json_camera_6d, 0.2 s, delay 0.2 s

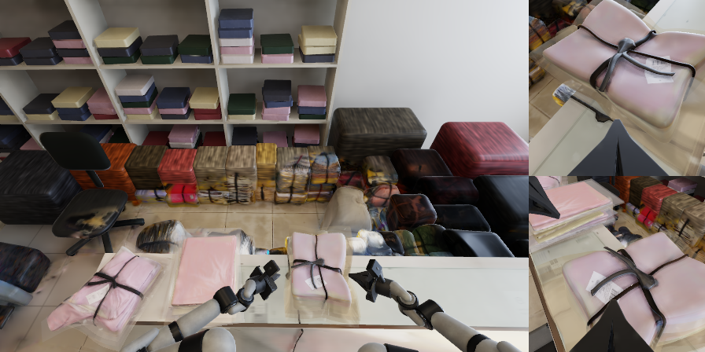R 310 355 953, -76 -8 65, 55 -60 58, 0. L 50 379 1013, 72 -1 70, 54 64 -54, 0. Camera 1212, -2 -71 -71
{"right": {"position": [0.310, 0.355, 0.953], "rotation": [-0.348, -0.795, -0.497, 0.554, -0.601, 0.576], "gripper": 0.000}, "left": {"position": [0.050, 0.379, 1.013], "rotation": [0.444, -0.764, -0.468, 0.537, 0.645, -0.544], "gripper": 0.000}}

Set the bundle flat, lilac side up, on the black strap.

{"right": {"position": [0.372, 0.349, 1.013], "rotation": [-0.367, -0.811, -0.455, 0.601, -0.581, 0.549], "gripper": 0.000}, "left": {"position": [0.052, 0.349, 1.075], "rotation": [0.442, -0.762, -0.474, 0.498, 0.647, -0.577], "gripper": 0.000}}
